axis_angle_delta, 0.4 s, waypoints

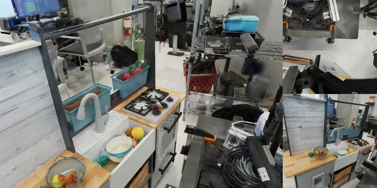R 379 76 564, -28 15 -95, -11 98 18, 88. Camera 279 464 635, 36 -79 -50, -91 -42 0

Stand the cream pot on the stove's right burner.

position: 2.1 -1.1 -3.5; rotation: -0.34 -0.71 -0.62 2.9; gripper: 4.5
